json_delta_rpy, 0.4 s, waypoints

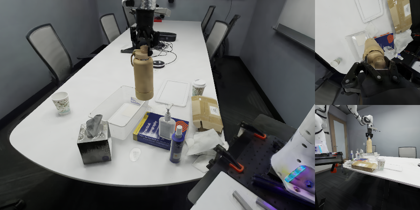R 658 40 383, 0 6 -100, -99 -13 -1, 65. Camera 91 543 641, 56 -59 -58, -71 -70 3

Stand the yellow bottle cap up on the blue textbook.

{"arm": {"position": {"x": -137.5, "y": -44.6, "z": -57.5}, "rotation": {"roll": 2.2, "pitch": 0.7, "yaw": -12.5}, "grip": 0.27}}
